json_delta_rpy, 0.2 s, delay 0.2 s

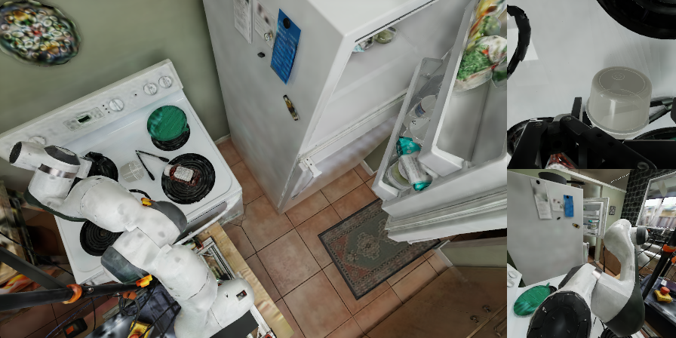R 668 92 98, -7 -34 -94, 98 -19 0, 87. Camera 50 -181 1073, 28 -20 -94, -59 -81 0

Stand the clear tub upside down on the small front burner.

{"arm": {"position": {"x": -0.2, "y": -0.5, "z": 0.1}, "grip": 1.00}}
